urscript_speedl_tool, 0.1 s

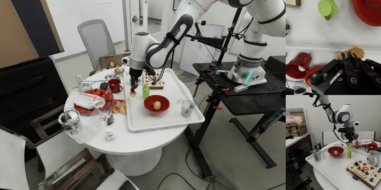R -65 515 683, -17 98 -3, 21 0 -98, 4. Camera 636, 0 63 78, 100 0 0

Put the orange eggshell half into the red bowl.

speedl(in_tool([0.086, 0.073, -0.019, -0.02, 0.02, 0.01]), a=5)
rq_move(255)
